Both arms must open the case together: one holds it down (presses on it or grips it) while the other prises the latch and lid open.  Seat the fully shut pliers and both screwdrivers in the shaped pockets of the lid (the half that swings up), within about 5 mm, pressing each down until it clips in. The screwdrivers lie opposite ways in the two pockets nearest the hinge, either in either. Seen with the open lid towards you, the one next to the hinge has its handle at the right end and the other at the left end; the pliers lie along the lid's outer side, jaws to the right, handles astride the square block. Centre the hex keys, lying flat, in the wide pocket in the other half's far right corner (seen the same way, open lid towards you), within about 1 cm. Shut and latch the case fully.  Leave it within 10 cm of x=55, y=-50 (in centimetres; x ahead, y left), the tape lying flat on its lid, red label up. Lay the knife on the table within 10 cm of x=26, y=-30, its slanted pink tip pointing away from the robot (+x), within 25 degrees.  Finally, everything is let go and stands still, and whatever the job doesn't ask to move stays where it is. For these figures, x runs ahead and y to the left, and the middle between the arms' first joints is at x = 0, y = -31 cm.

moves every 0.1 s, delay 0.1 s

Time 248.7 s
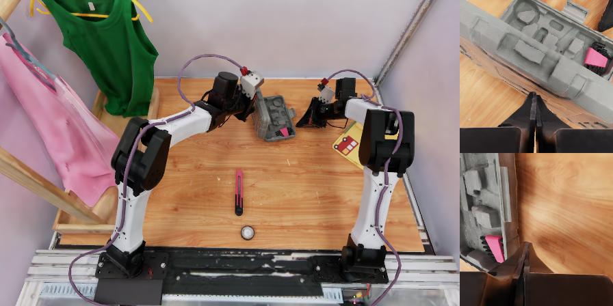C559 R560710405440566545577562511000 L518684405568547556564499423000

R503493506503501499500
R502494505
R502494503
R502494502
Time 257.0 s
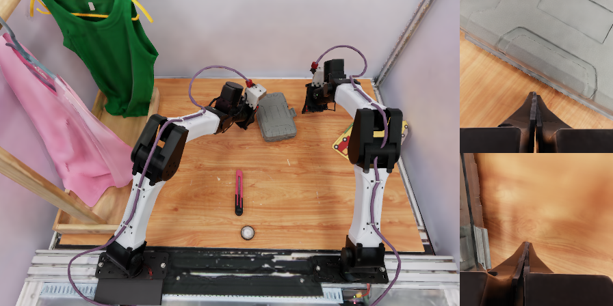C559 R567708419472580553596523515000 L520704409565557550562498422000

L501497501
R500498501 L500497501
R500498501 L501497501
R500497501 L501497501
R500498501 L500497501
R500498500 L500497501
R500498500 L500497501
R492499499500502498500 L502502502
R485500498500503497500 L502507503501501499500
R485500498500503496500 L502507503
R485497497501503494500 L505510504
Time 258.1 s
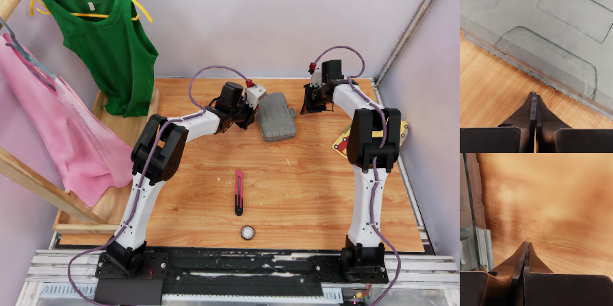C559 R563709418473581552596522515000 L520704409566557550562498421000

R490492498502504492500 L508513504
R497491500502505493500 L508514504
R498487501503504494500 L507513505
R497484502503503496500 L508508506
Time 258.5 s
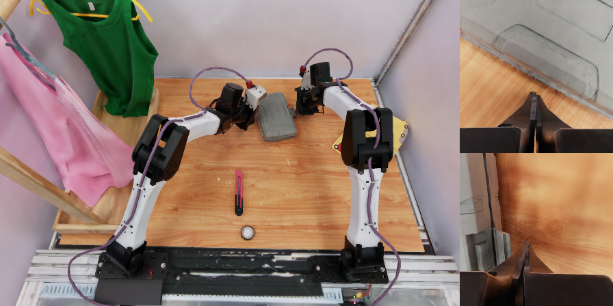C559 R560710417478583552597517515000 L520707408565557550562498421000

R495484501503502496500 L510503507
R494484501503501496500 L512500508
R493484501503501497500 L513500508
R494484501503501497500 L513501507
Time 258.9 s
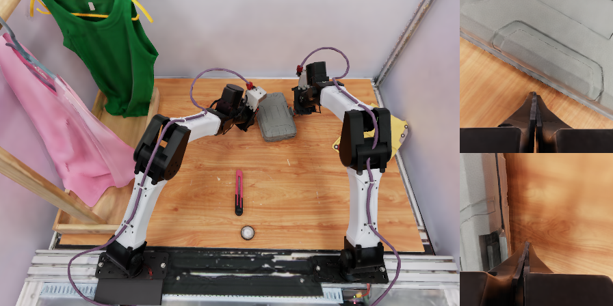C559 R558710417480583552598514515000 L520708409565557549562498421000

R497484501503501498500 L511503505
R500485501503502498500 L509503504
R500485501502502499500 L508504504
R500486501 L507503504
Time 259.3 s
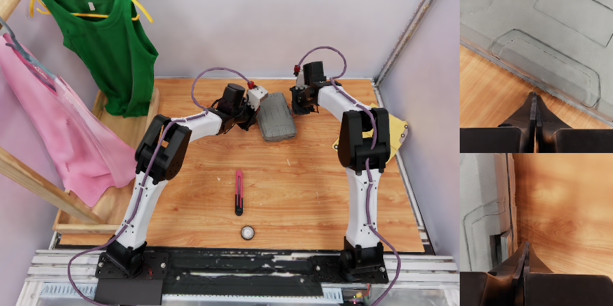C559 R557709417481583553598513516000 L521707409566557549561498421000

R500487501 L507503504
R500487501 L506503504
R501488501 L505501503
R501490501 L503498504
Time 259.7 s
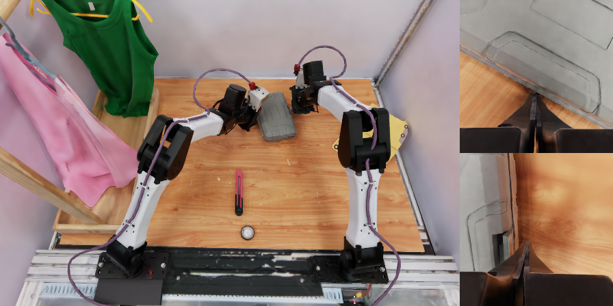C559 R556708417481582554598512516000 L523709409566557549561498421000

R501494501 L501496504
R501498500 L500496503
L499498502
hold
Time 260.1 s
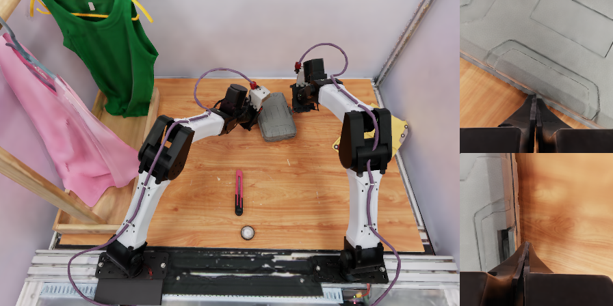C559 R557706417482582554598512515000 L524708410566556550561499421000

hold
hold
hold
hold
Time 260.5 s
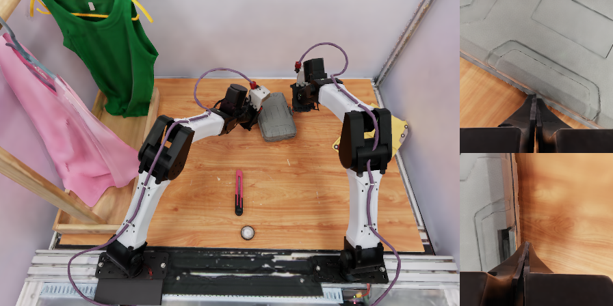C559 R557705417482582555598512514000 L524708411566555550561499421000

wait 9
R490501498500498502500 L504498498500502499500
R480501495499496504500 L508495496501503498500
R481501495499496504500 L508495496501503498500
R476502494499495505500 L511493495501504497500
R471502492498494506500 L514491494501505496500
R468501492498493507500 L515490494502505496500
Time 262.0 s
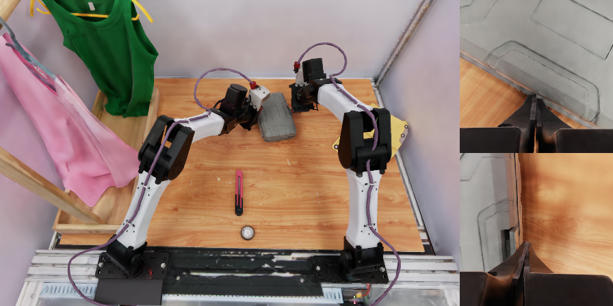C559 R556705417482582554598512515000 L523708411566555550561499421000

R464501491498493507500 L517489493502506495500
R463502490498492507500 L519488493502507495500
R462502490498492508500 L520487492502507494500
R459502489498492508500 L522486491502507494500
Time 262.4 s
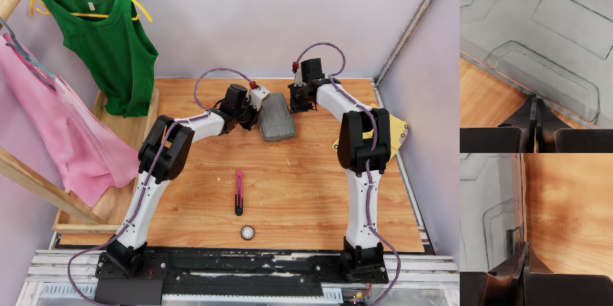C559 R555705417482582554598512516000 L523708411566556551561499421000

R458502489498491508500 L522486491502508494500
R459502489498491508500 L525485490503508493500
R459502489497491509500 L527483489503509493500
R459502489497491509500 L528483489503509493500
R459502489497491509500 L528483489503509493500
R459502489497491509500 L528483489503509493500
R459502489497491509500 L528483489503509493500
R459502489497491509500 L528483489503509493500
R459502489497491509500 L527483490503509493500
R459502489497491509500 L527483490503509493500
R459502489497491509500 L527483489503509493500
R459502489497491509500 L527483489503509493500
R473499490496491509500 L511485491502504496500
R487496490495490509500 L496486493501499499500
R504486491493493508500 L484485492499496500500
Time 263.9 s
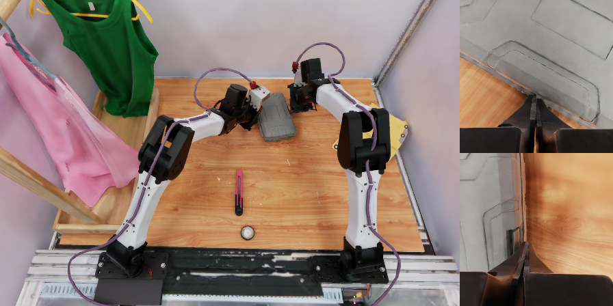C559 R555705417482582554598511516000 L523708411566556550561499421000

R521479493491496508500 L472484490497494502500
R523461493493498506540 L468463489496494503500
R522451491495500504540 L466443490496495504500
R504457475489502519540 L468442475494495509540
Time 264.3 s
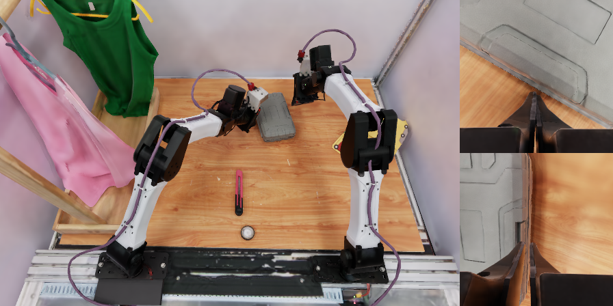C559 R557692419475580554597518518022 L521705407565558549562497422000

R485460462484503536540 L468450460493494513540
R480464450481505545540 L472473442490495516540
R482463447481507547533 L475497426487496519525
R490468446481508546511 L479516412483498522521
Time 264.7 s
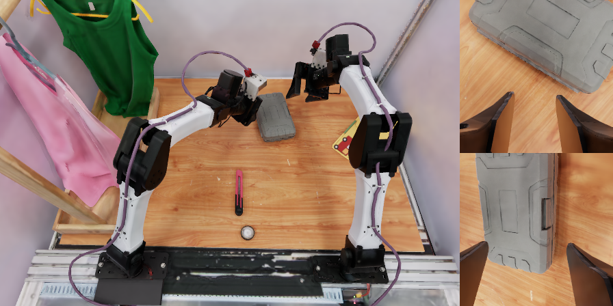C559 R555681411456577547589544512080 L516686399560562550565499424045

R490471452483508545505 L479523409481498523512
R489475455485507545500 L475518412481497523500
R489477457486506545500 L472511414483496523500
R491480458487506544500 L471505416484495522500
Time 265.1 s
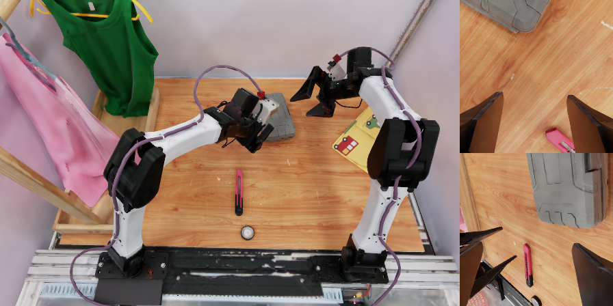C559 R553675395434563541566575492087 L517689373550578537562498421062

R494481460489506543500 L471504415485496522500
R495488462491505540500 L472506416485496522500
R497493464492504538500 L472509417485496522500
R497501467493503534500 L473515419485496522500
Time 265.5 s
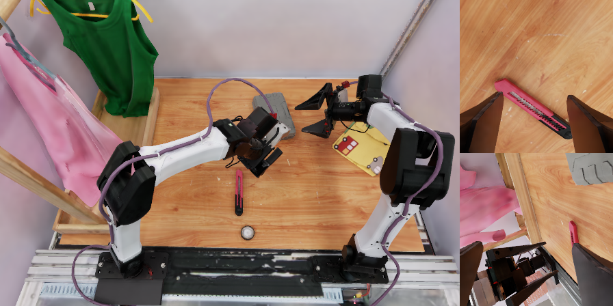C559 R551674382418541541533591474087 L518688348540588526560497420062

R499505469494503531500 L475519421486496521500
R499513470492503524500 L475525425488497521500
R499517470491502518500 L474531428489497521500
R501509480495500512500 L473534439491499520500
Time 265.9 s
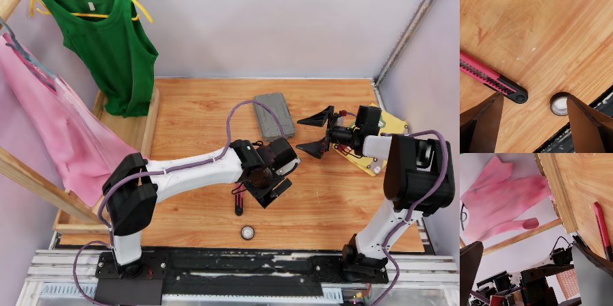C559 R549680372413524543506592461087 L520691324529595514559494419062

R502504488498499508500 L473535449492500519500
R504501493499499505500 L473530470495499517500
R504504493498499504500 L473524485497498515500
R503508492497499503500 L473518496498497513500
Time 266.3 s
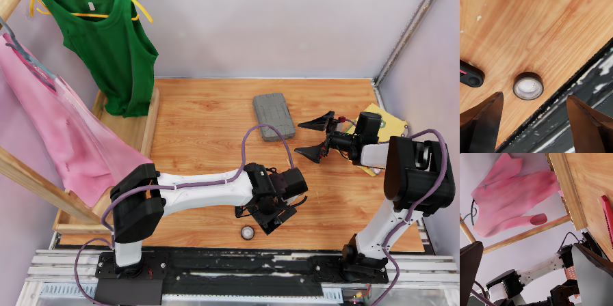C559 R549680370412519544500592461087 L520696309522597508556494418062

R503508491497498503500 L473514499499497511500
R502509492497499503500 L473514499499498511500
R501508495497499502500 L473514499499498511500
R500507497 L476511500499499510500
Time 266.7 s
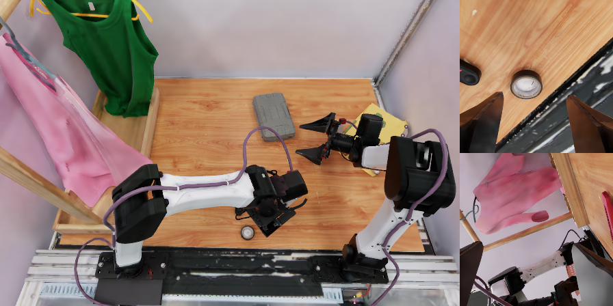C559 R549680368411517543498592460087 L518698308519598507558495418062

R500503499 L484507501500499507500
L492503502500500504500
L496502502
L498502502
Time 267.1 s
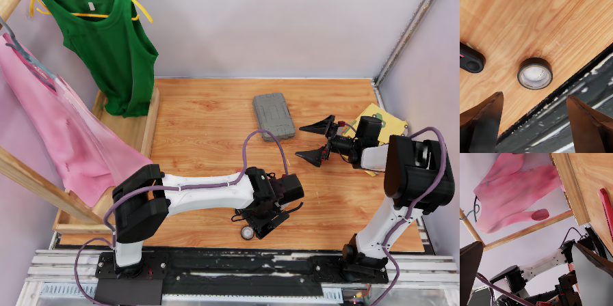C559 R549681367411517542497591458087 L513700308512599506558498419062

L500501502
L501500502
hold
hold
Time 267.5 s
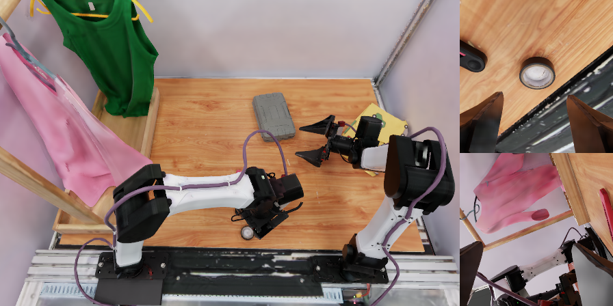C559 R549681367411517542497591458087 L513700308511599506558499419062

hold
hold
hold
hold
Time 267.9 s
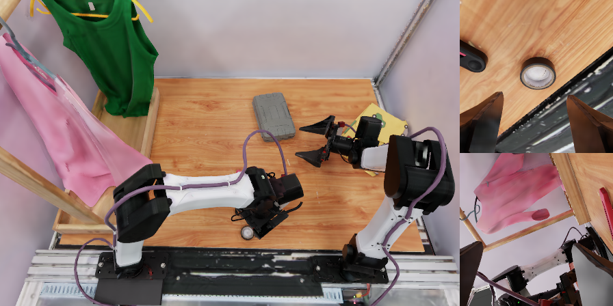C559 R549682367411517542497590457087 L513700308511599506558499419062

L502502498501500499500
L502505496501499498500
L501508493
L502509491501500497500
L505510494501500496500
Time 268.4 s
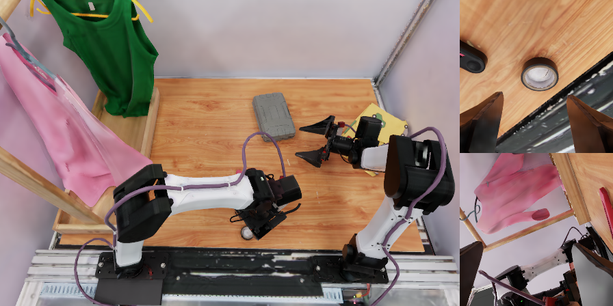C559 R549682367411517542497590457087 L511703308509599506558499419062

L508510495502500495500
L510509496502500495500
L511509496502500495500
L510506496501499495500
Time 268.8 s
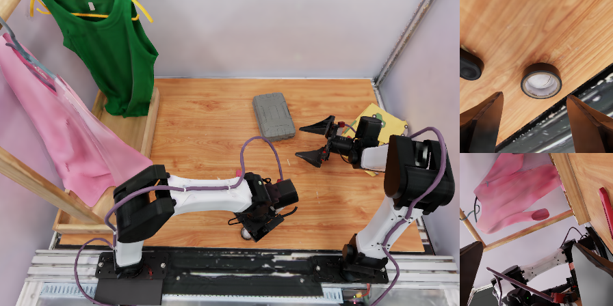C559 R549682367411517542497590457087 L511706307510599506558499419062

L508507496501499497500
L505508496500500499500
L503509496
L501509496500500500500
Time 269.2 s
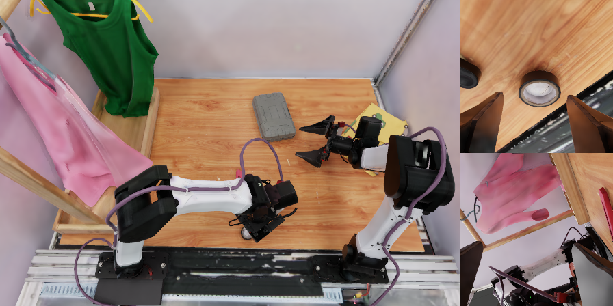C559 R549682367411517542497590457087 L511708308511599507559499419062

L502506496
L504503497
L505501497
L505501497
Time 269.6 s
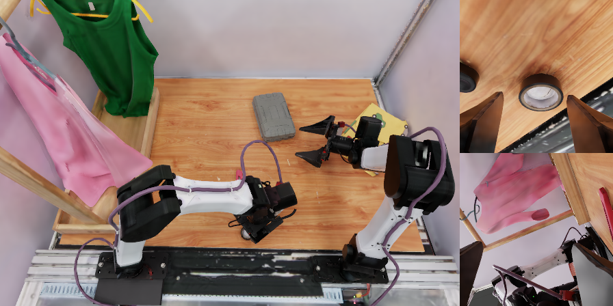C559 R549682367411517542497590457087 L511710307510599506559499419062

L505500497
L504500497
L503500497
L501500498
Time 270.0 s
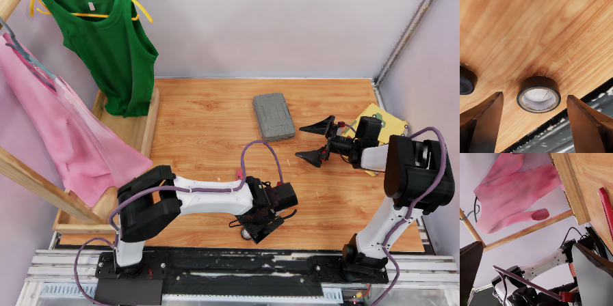C559 R549682367411517542497590457087 L511710307511599507558499419062

hold
hold
hold
hold
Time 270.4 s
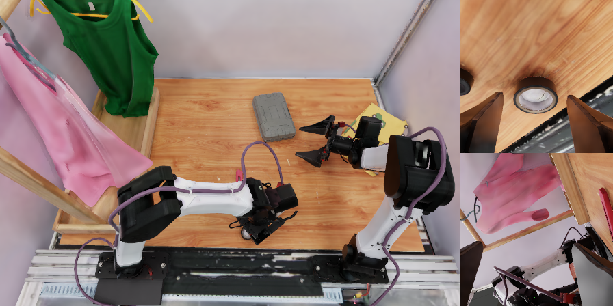C559 R549682367411517542497591458087 L512710307511599507559499419062

L502502501
L503506501
L501508500
L499510500
L499508500
L500504500
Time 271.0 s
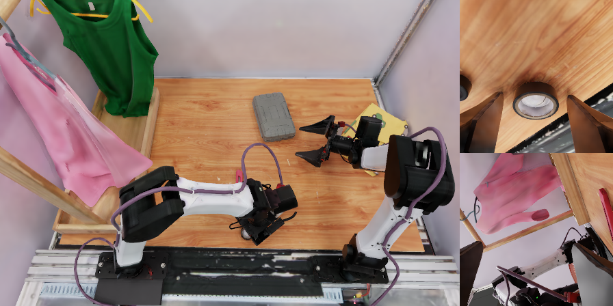C559 R549682367411517542497591458087 L512712307511599507559499419062

L501503500500500500460
L501503500500500500460
L500503500500500500460
L500503501500500500460
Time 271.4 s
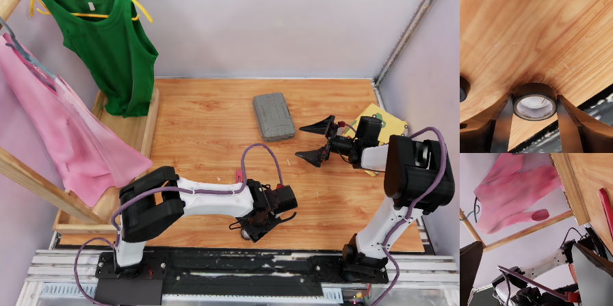C559 R549682367411517542497591458087 L512712307512599507559499419041

L500503501500500501460
L500503500500500501460
L500503500
L500503501
L500503501
L500503500
L493488498499500504490
L486474497498500507490
L493459501499500503490
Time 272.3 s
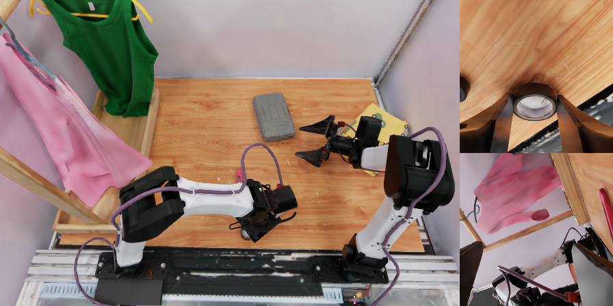C559 R549682367411517542497591458087 L510712306510599506559499419041

L507445506501501498490
L532437525506503476490
L547433542510505459490
L545437554513506449490
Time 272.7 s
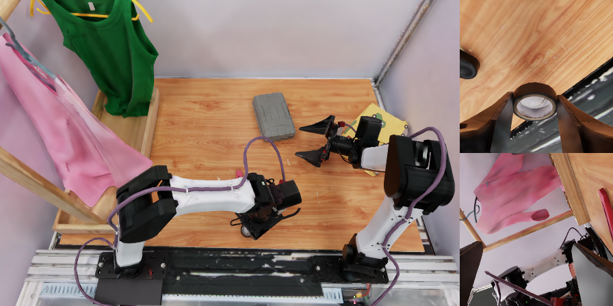C559 R549682367411517542497591458087 L513703308513599507558498419041

L540442564513505445490
L536449564513505446490
L537448561514506446490
L537443560517508445490
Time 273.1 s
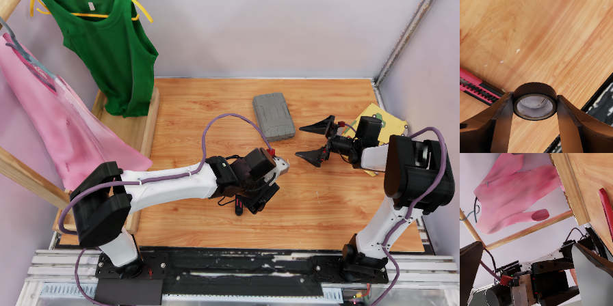C559 R549682367411517542497591458087 L518692325553583517556481419041

L535435560520509444490
L532428561521508443490
L529422561522507443490
R489496502501502500500 L524430557521506445490
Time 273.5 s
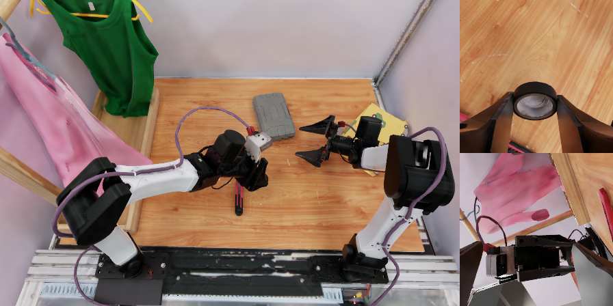C559 R549682367411517542497591458087 L523685343582551525545467417041

R478492503502504500500 L518444551518506450490
R466493495500502500500 L510471542512504463490
R456498484497498501500 L506487535508503474490
R468502485496498501500 L504483521507503483490
